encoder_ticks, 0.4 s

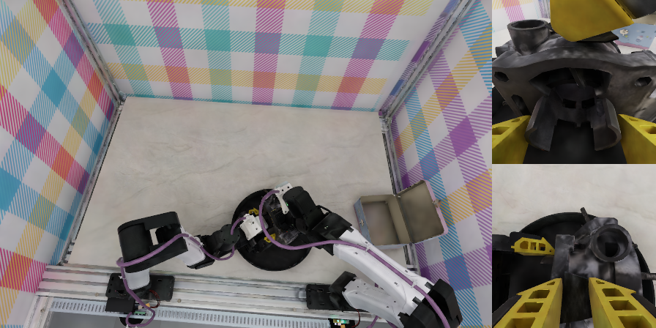R joints 43 62 43 -33 3 10, 224 -107 140, 47 38 -79, 56 -83 -7, 22. L joints -65 107 26 62 -9 -2, 201 -70 67, 53 -79 -32, -83 -55 -2, 75. Camera -90 -10 1000, 48 1 -88, 5 -100 1
2540,2758,2534,1677,2078,2160,22,1304,3269,2349,2757,1947,2031,75

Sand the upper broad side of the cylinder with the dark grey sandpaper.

2381,2746,2509,1692,1994,2030,17,1304,3269,2349,2757,1947,2031,70
